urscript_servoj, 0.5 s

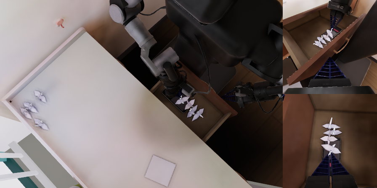R joints -31 -26 78 -100 -31 49 -105, 134 77 -84, -5 54 -84, 100 9 0, 6. L joints 40 58 -48 -92 24 -35 107, 6 226 -51, 56 -56 -61, -70 -71 0, 0. Camera 469 136 1250, -15 -15 -98, -70 72 0
servoj([-0.5422, -0.4537, 1.3691, -1.7433, -0.5496, 0.8571, -1.8296]) # right
rq_move(240) # right
servoj([0.6895, 1.0100, -0.8363, -1.6017, 0.4236, -0.6175, 1.8729]) # left
rq_move(255) # left

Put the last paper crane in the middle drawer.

servoj([-0.5457, -0.4712, 1.3637, -1.7965, -0.5461, 0.8993, -1.8102]) # right
rq_move(195) # right
